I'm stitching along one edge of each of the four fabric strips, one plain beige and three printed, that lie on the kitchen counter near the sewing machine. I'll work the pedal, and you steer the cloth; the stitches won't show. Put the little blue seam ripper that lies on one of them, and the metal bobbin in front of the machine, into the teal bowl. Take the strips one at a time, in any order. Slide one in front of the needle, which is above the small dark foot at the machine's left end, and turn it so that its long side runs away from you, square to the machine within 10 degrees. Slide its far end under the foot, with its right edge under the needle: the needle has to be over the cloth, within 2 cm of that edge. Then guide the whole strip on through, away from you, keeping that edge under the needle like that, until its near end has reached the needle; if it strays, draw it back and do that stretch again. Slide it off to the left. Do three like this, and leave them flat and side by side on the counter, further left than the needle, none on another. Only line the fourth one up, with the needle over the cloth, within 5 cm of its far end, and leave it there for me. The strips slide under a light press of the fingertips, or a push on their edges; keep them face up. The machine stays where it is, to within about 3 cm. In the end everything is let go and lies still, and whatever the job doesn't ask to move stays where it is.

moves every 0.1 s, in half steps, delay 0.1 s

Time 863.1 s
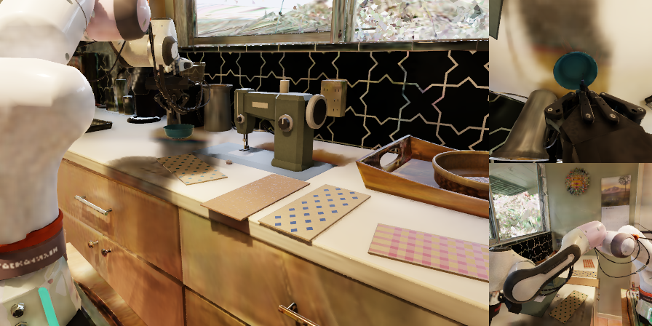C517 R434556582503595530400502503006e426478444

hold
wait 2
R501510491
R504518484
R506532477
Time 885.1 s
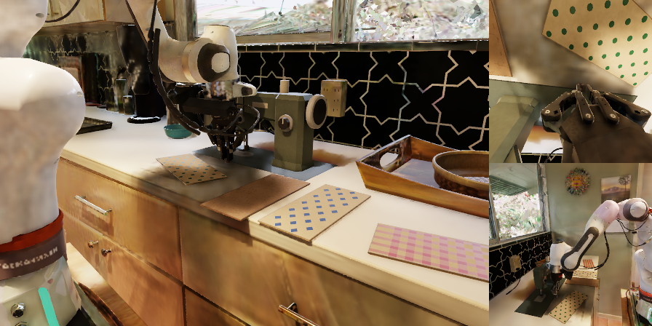C517 R488571497505600508416500554020e437441405

R496502495498498501514
R496502495498498501508
R496502495498498501508
R496502495498500501507
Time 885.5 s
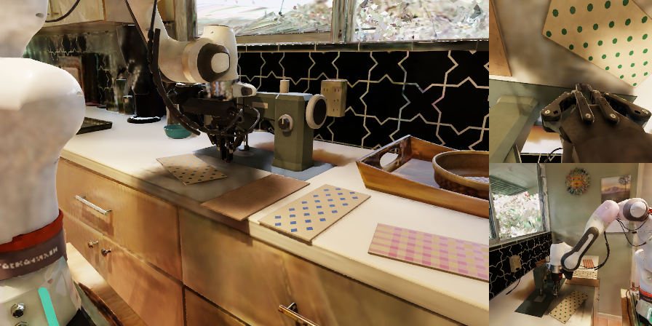C517 R487571496505600507415500553024e437441405

hold
R505492503
R506492505
R506492505
R506492505
R503492503
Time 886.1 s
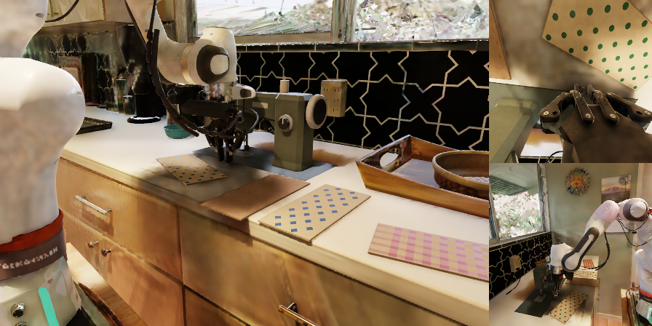C517 R487572496505600507415500553028e437441405

R502494501
R499500498
R499506496
R498510494
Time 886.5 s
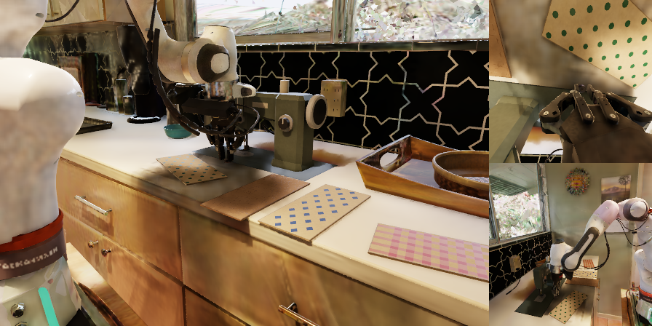C517 R487571496505600507415500553028e437441405

R498512494
R498512494
R498512494
R498512494500500500473
R498512494500500500473
R498512494500500500476
R499510496500500500481
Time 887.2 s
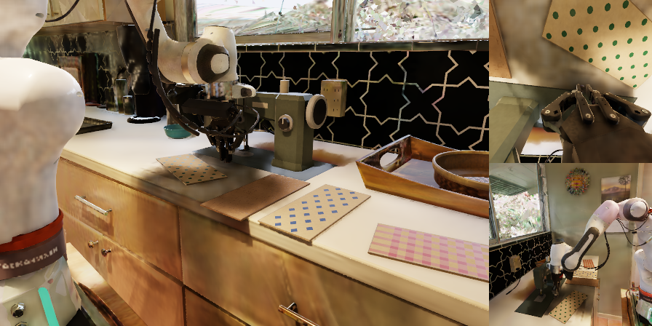C517 R487572496505600507416500553020e437441404

R499510496500500500481
R499510496500500500481
R499510496
R499510496
R499510496
R499510496
R499510496
R499510496
R499510496
R499510496
R499510496
R499510496
R499510496
R499510496
R499496496
R499480496
R480448498
R463416501
R436412503
R415418503497500503490
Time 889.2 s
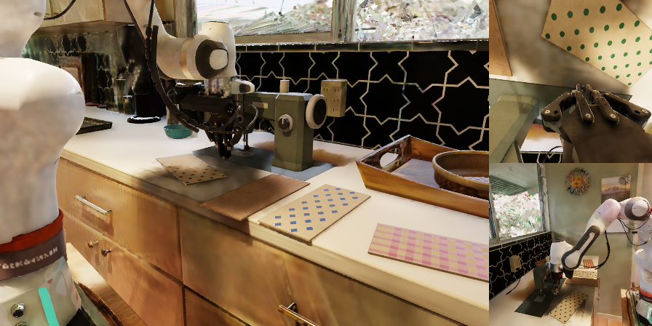C517 R485567497505600508415499553020e436440402

R403436503
R425458496
R428468497
R428470497496504499490
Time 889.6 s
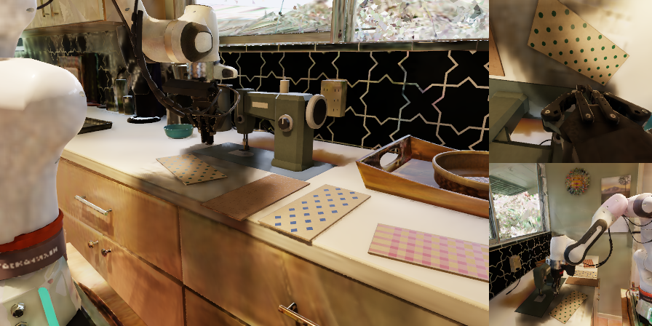C517 R473559500502600509415497552020e432437397

R417468502494504500490
R435470499496502499490
R443470518
R450472536499504496490
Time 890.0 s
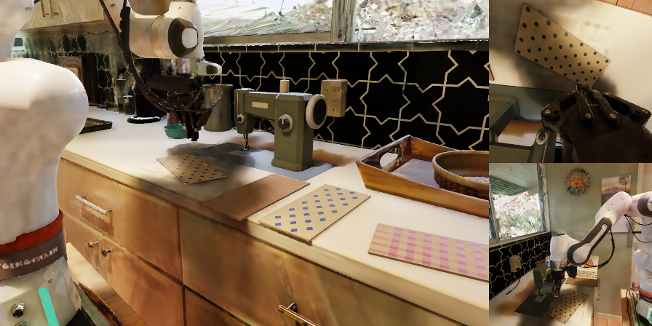C517 R462557502501600509415496552020e430436396

R447474554
R462478545
R475486562499502498490
R486494576
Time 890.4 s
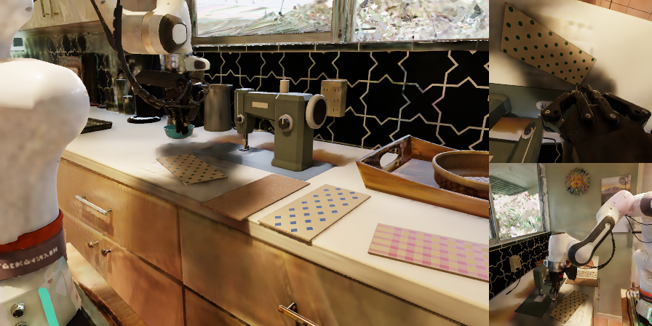C517 R454554508501599511415496552020e428437397

R489498593501504498490
R491500578
R489502585501504498490
R486500592501502498490
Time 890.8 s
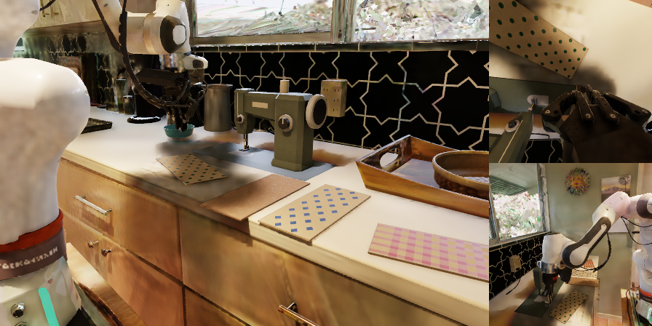C517 R452553518501599513415494552020e429439403

R484498603503502497490
R489498585
R487500588503504497490
R488500591503504497490
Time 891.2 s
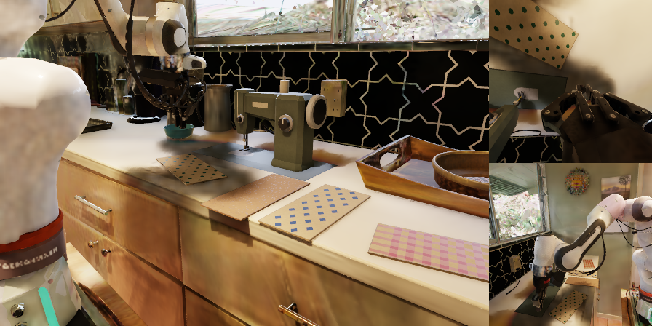C517 R449554529501599516415492551020e430443410

R486498603505504496490
R489498585505502494490
R488500590505502494490
R487500594505504494490
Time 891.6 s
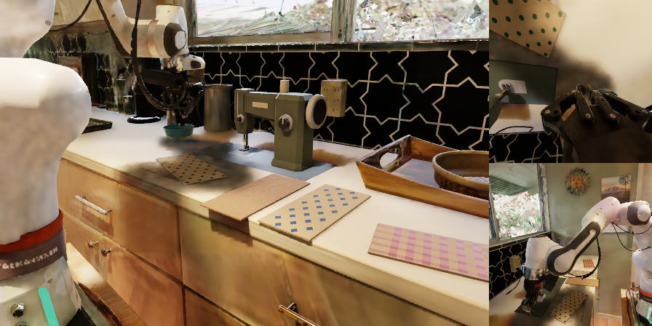C517 R447553540501598520415491551020e430447417

R485498607505504496490
R487500588503504497490
R488502590503502497490
R486502592
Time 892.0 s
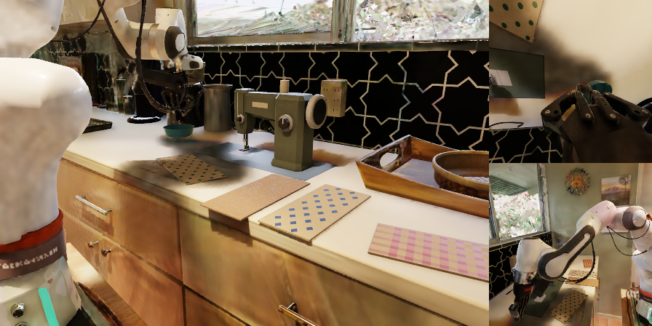C517 R444553552501597524415488551020e430453424

R484500599501504496490
R486500584
R487502579
R489502572499504496490
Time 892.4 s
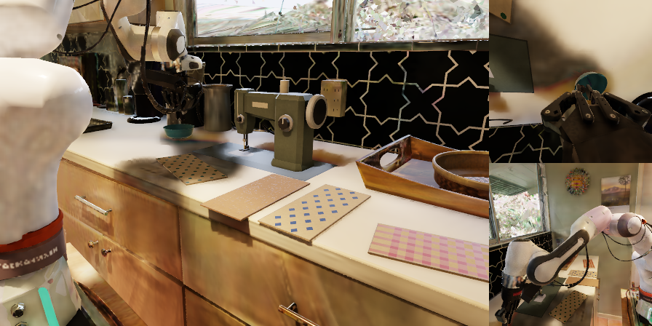C517 R442553563501596526415487551020e430460431

R491500567
R493498559
R492498550
R494498542499502496490
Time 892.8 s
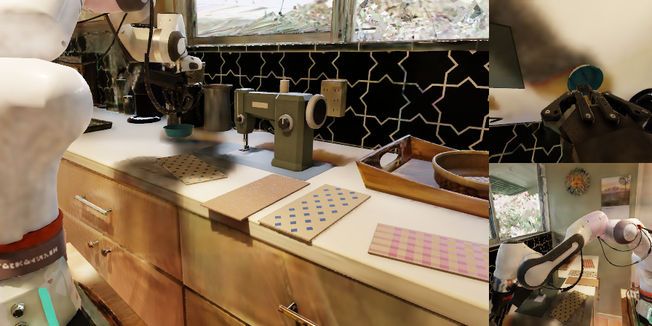C517 R441554571501596527415486551020e430466436

R495504533
R496510526498502494490
R496514520496502495490
R493516519496502495490
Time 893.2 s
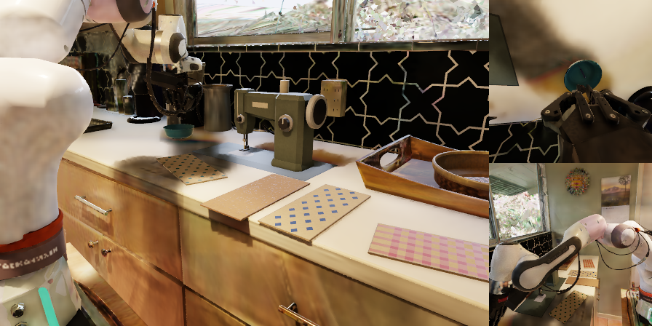C517 R441555575500596528415485550020e430470439

R495512516496504495490
R495508512496504495490
R497502509496504495490
R498498507496502495490
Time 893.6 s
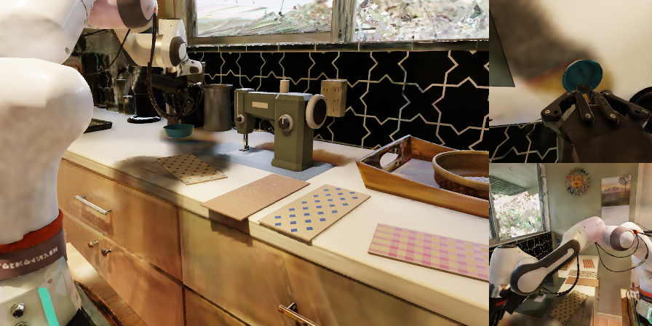C517 R440557577500596528415485550020e430473440

R497496505496502495490
R497496503496502495490
R497498503496502495490
hold
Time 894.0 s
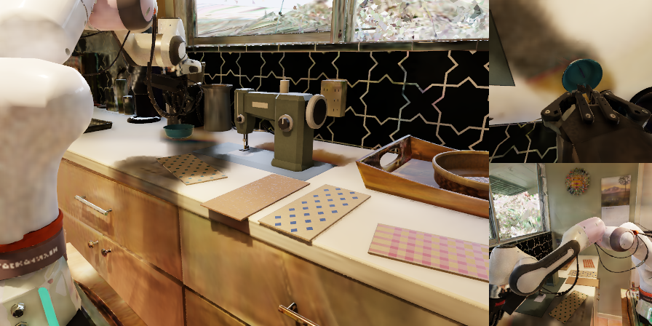C517 R440556577501596528415487551020e430474441

hold
R504502501
R504502501
hold
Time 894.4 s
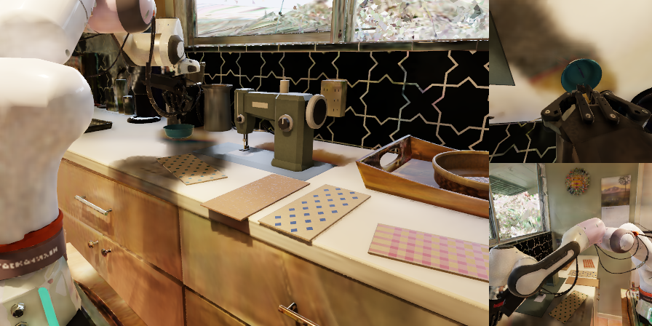C517 R440557578503596527415488551020e429475441

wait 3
R499508498
R499520498
R501534498
R501544498
